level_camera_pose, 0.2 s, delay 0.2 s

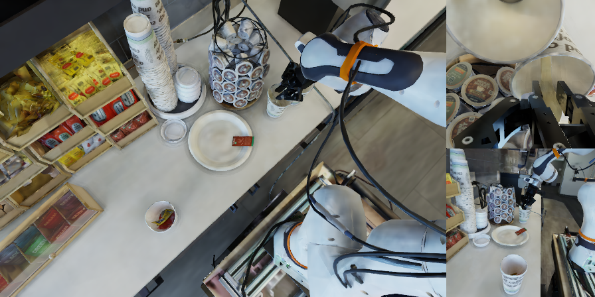R 186 762 437, -43 90 -1, 4 1 -100, 24. Camera 882, 0 95 31, 100 0 0
R546690359457590499504501400024

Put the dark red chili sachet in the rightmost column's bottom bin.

R546672351476597499504500400024
